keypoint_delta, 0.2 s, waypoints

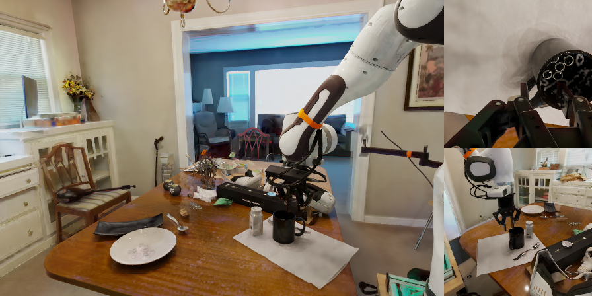R 253 391 818, 2 100 1, -73 1 68, 37. Camera 519, 0 19 98, 100 1 0

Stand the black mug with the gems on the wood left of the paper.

R500520500496500501503500495
